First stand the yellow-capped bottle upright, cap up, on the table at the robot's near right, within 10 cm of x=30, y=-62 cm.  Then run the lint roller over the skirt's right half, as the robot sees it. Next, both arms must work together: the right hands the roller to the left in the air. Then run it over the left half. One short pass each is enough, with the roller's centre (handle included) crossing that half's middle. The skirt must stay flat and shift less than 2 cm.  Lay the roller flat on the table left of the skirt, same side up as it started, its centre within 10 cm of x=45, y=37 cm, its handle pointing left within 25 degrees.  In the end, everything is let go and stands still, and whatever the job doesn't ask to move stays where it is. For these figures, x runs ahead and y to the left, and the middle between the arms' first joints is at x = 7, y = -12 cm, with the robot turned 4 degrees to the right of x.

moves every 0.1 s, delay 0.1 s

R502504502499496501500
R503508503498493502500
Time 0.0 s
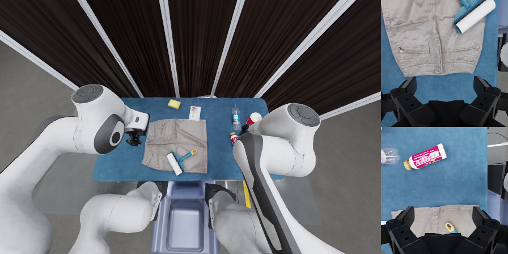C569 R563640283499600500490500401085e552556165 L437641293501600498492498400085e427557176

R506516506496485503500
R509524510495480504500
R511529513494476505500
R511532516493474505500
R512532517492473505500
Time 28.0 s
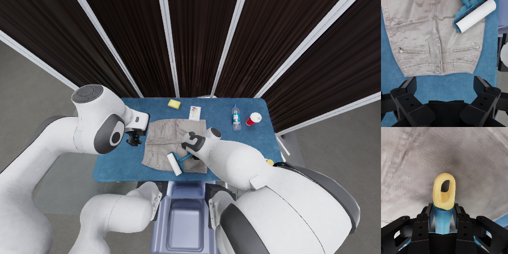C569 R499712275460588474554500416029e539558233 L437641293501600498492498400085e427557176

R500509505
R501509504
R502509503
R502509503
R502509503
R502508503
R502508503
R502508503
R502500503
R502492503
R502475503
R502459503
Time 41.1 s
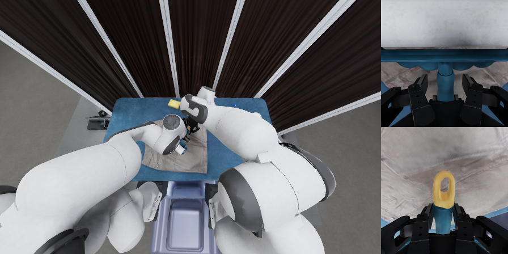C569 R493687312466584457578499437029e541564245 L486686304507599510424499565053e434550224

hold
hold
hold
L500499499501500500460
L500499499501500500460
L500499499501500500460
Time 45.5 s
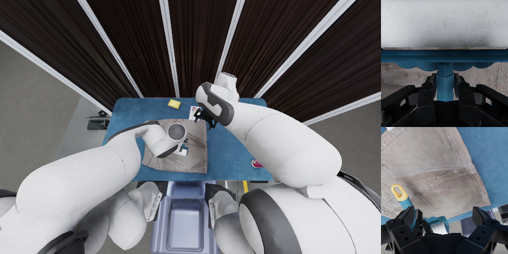C569 R518667315473589462584503446085e549556233 L478690300491598515403488523025e434549223

R550480476504488496500 L490504495504484504490
R541483479503490497500 L493503496503488503490
R543483478503490497500 L493503496503488503490
R545482477503490497500 L492503496503487503490
R550481476503488496500 L490504495504484503490
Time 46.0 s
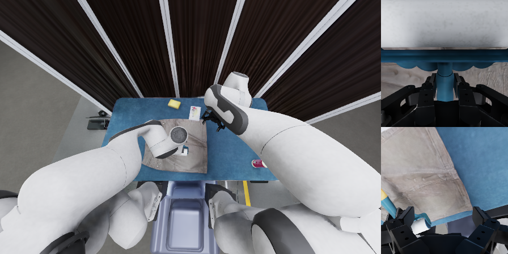C569 R531662311479591465589503455085e553553225 L475691298485597517401484505025e435549222

R540484479502491497500 L493503496503488502490
R542483478503490497500 L493504496504488502490
R544482477503490496500 L492504496505487503490
R549481476503488496500 L490505495505484503490
R540484479502491496500 L493504496504488503490
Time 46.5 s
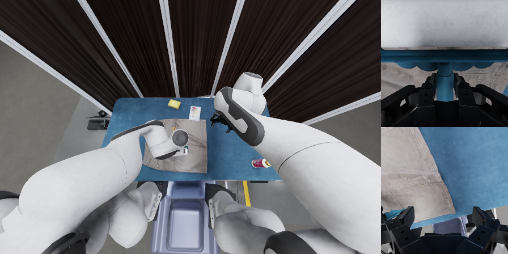C569 R544658307485594469593503463085e555550216 L472693297479596519403481487025e435549222

R541483478503491497500 L493504496504488503490
R544483477503490496500 L493505496505487503490
R549482476503488496500 L491505495506485503490
R540485479502491496500 L494505496504489502490
R537485480502491497500 L491507495506486503490
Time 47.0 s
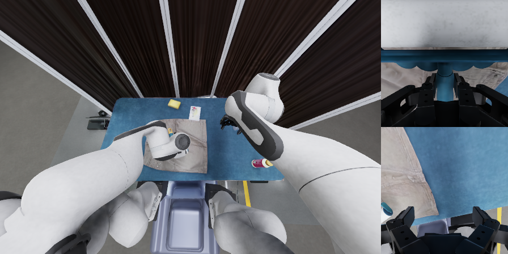C569 R556653303490596472596502471085e557549209 L469693296473594520406480471025e435549222

R536485480502491497500 L488509494507482503490
R529489483501493497500 L486512494510478504490
R522491486500495497500 L487514493511476504490
R514494488499496498500 L489516494512476504490
R510496490499496498500 L492518496512476503490
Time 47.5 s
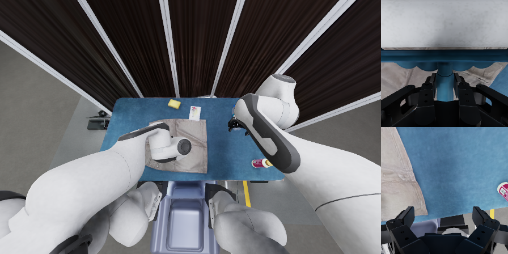C569 R566650300492597476597502477085e558549202 L463695293464590524418482445025e436550222

R510497491499497498500 L494519497512476503490
R510497492499497498500 L496520499512476503490
R509497493499498498500 L498522502513476503490
R506497494 L501524505514476504490
R503497496 L502527506513479504490
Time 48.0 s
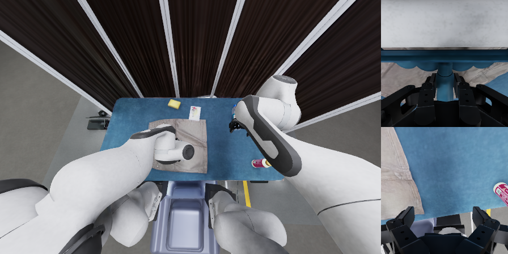C569 R568649298495597475598500480085e558549201 L459699291454585526440492420025e440551227

R501499498 L504530506512481503490
L499529508508488503490
L494528510504493502490
L484522514501497502490
L476517517
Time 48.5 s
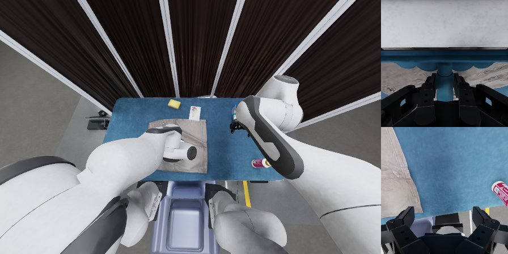C569 R568649297495597475598500480085e558549200 L456705293446580527456501410025e446554235

L470513520
L468512520
L468513519
L469514517498500498490
L469514516497501498490
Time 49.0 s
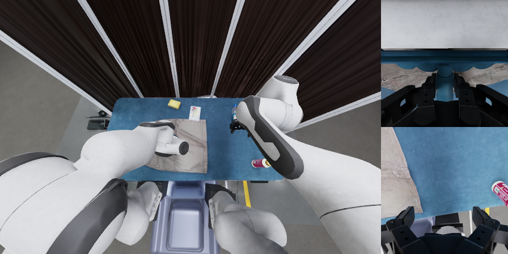C569 R568649297495597475598500480085e558549200 L443706300444578528458502409025e444555239

L470515516497501498490
L469515516497501498490
L469515517496501499490
L469512518496501499490
L469508519496500498490
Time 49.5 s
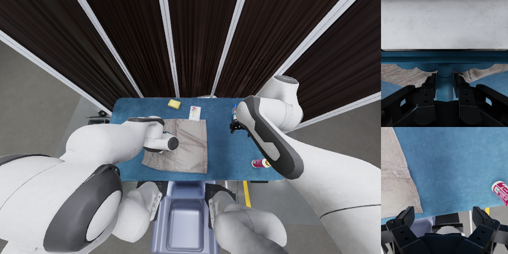C569 R568649297495597475598500480085e558549200 L429706306444578528458503409025e439555241

L470496516496498496490
L472485512496495495490
L475476509496494494490
L472478501497493494490
L468484494497493493490
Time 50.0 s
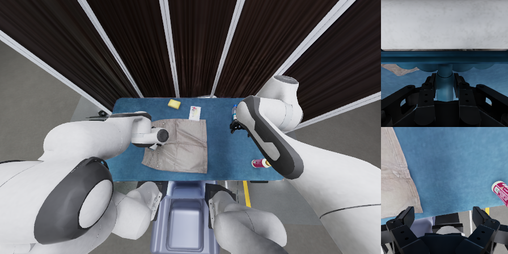C569 R568649297495597475598500480085e558549200 L416702311444580523465502407025e434554240

L463493485497493493490
L472499483496495493490
L472503482496495493490
R500499502 L470503483497495493490
R500499502 L465503483497494493490
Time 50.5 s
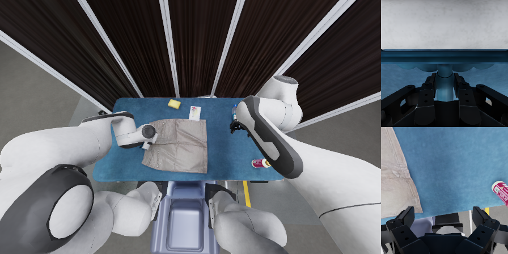C569 R568649297495597475598500480085e558549200 L402699307447583516474502403025e428552234

R500499502 L472503487498496495490
L469502487498496495490
L468502487498496494490
L463503486498495494490
L470502489499497495490
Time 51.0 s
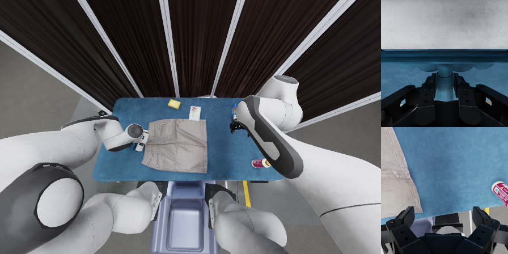C569 R568649298495597475598500480085e558549200 L389699302450586510484502401025e424552232

L470508489499496494490
L470513490499495494490
L470517491498495494490
L473518493498496495490
L482524499498498496490
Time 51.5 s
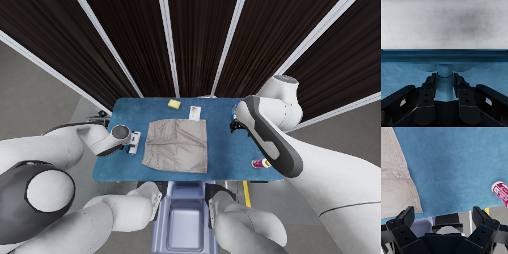C569 R568649298495597475598500480085e558549200 L377700296454589505493502400025e420552232

L491527504498499497490
L496529506498500498490
L498528507
L499526507498500498490
L499524507
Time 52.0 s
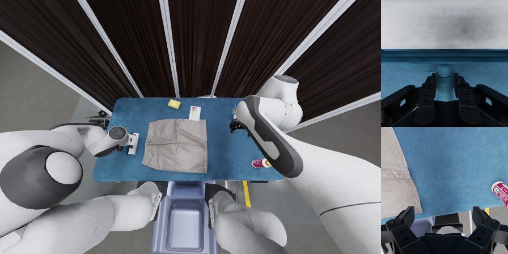C569 R568649298495597475598500480085e558549200 L374706294456590503496501400025e419554239

L500522508499500498490
L500521508
L500520507500500498490
L500518507
L500515507
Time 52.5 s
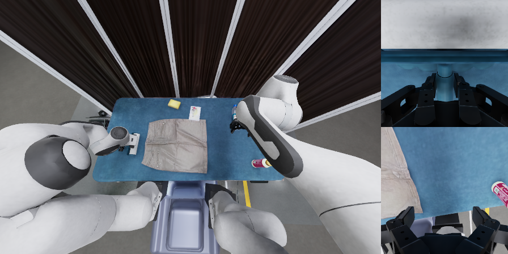C569 R568649298495597475598500480085e558549200 L373710294457590502498501400025e419557245

L500512506
L501510506
L501510506
L501509506
L500509505
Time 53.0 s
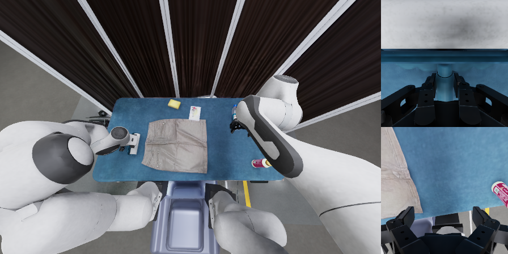C569 R568649298495597475598500480085e558549200 L374712295458591502498501400025e419558248

L500507503
L500504501
L500502500
hold
hold
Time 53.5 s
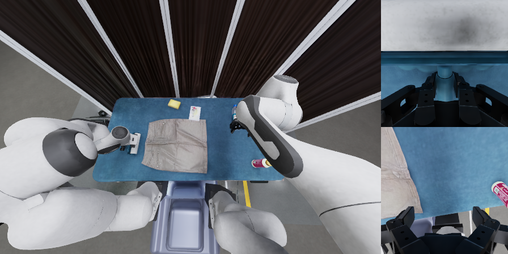C569 R568649298495597475598500480085e558549200 L374714296459591502497501400025e419559251

hold
L500499500500499500528
L500499500500499500528
L500499500500499500528
L500499499500499500519
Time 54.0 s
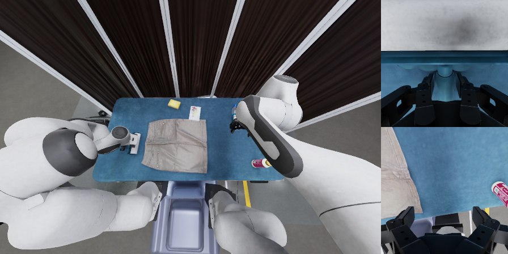C569 R568649298495597475598500480085e558549200 L374714296459591502497501400038e419560251

L500499499500499500510
hold
hold
hold
hold
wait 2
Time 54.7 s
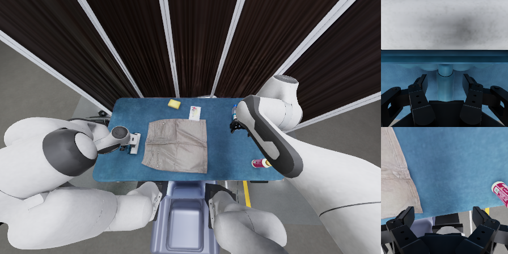C569 R568649298495597475598500480085e558549200 L373714296459591502498501400053e419559251

hold
L503490499
L505481498499501499500
L508462498499501496532
L510445497499502495532
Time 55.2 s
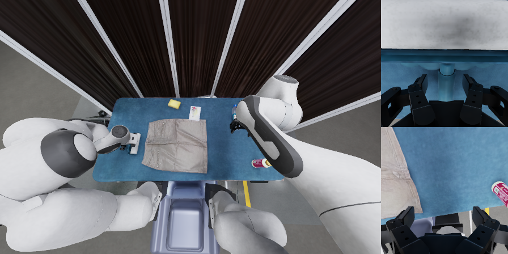C569 R568649298495597475598500480085e558549200 L374713297459591501499500400054e419558248

L509432495500502493529
L508425492501503493520
L508424490501503492510
L508425489501503492500
L509446490501503494500
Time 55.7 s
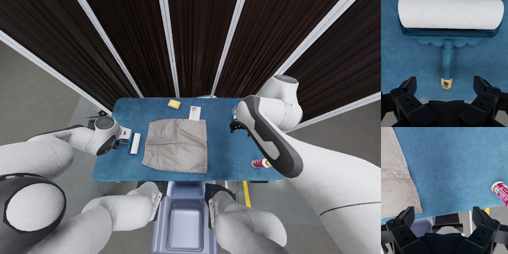C569 R568649298495597475598500480085e558549200 L374691298466594499500499400085e420550224

L510467492501503496500
L510487493500503497500
L509498495499502498500
L506502497
L505501498
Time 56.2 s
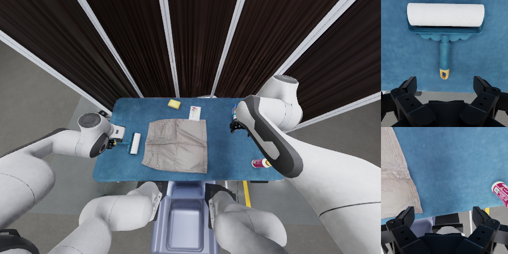C569 R568649298495597475598500480085e558549200 L375680296469595501499501400084e421549207

L504500500
L502499501
L501498501
hold
L499498500
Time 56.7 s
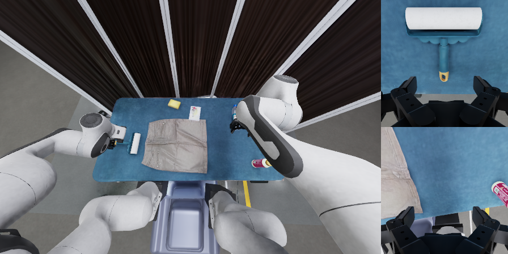C569 R568649298495597475598500480085e558549200 L377681296470595500498500400084e421549207

L498498500
hold
hold
hold
hold
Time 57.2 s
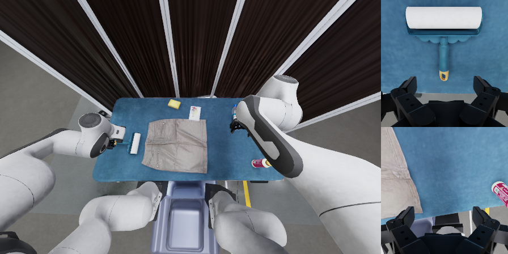C569 R568649298495597475598500480085e558549200 L376680296470595501498500400084e421549206

hold
hold
hold
hold
hold
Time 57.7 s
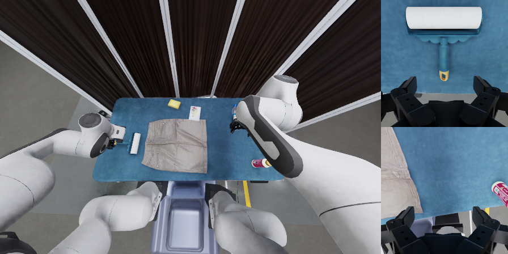C569 R568649298495597475598500480085e558549200 L377680296470595501498500400084e421549206

hold
hold
hold
hold
hold
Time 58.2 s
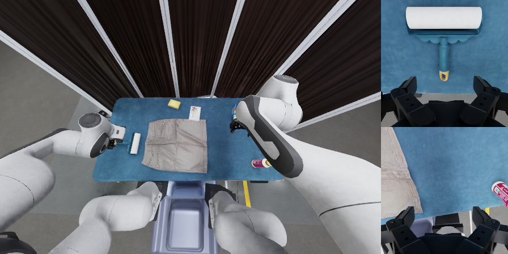C569 R568649298495597475598500480085e558549200 L377680296470595501498500400084e421549206

hold
hold
hold
hold
hold
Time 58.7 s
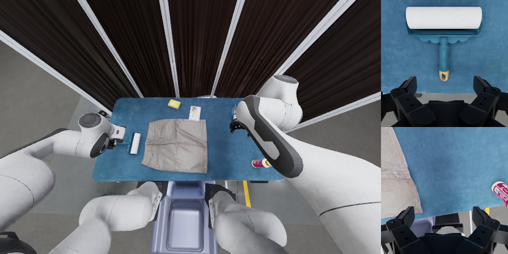C569 R568649298495597475598500480085e558549200 L377680296470595501498500400084e421549206

done
